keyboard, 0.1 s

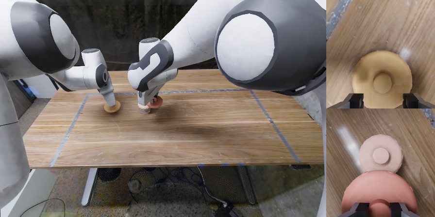R -53 508 560, 0 100 0, 47 0 88, 20. L -307 570 617, 0 100 -1, 52 -1 -85, 42. Camera 629, -1 72 69, 100 1 0

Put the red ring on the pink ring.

R> a11 w6 x20
